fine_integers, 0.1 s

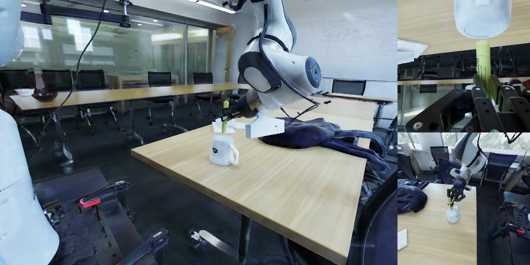R 607 128 168, 15 86 -50, -99 17 0, 17. Camera 81 -368 345, 60 74 -31, 78 -62 3
60719,12783,16834,-14166,16882,8252,1711

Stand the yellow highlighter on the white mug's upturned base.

60826,12875,15460,-14165,16830,8274,0
